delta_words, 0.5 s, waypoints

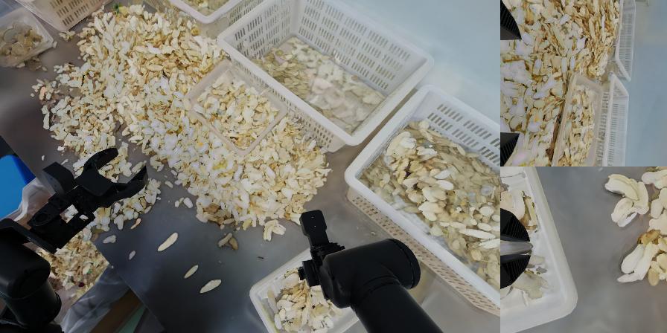R 159 766 25, -1 100 3, 97 0 22, 15. L -294 629 292, 49 29 82, 86 -2 -51, 94. Camera 815, 0 92 39, 100 0 0

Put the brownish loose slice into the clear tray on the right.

R left 14 up 38 away 4 tipaway 0 open 27
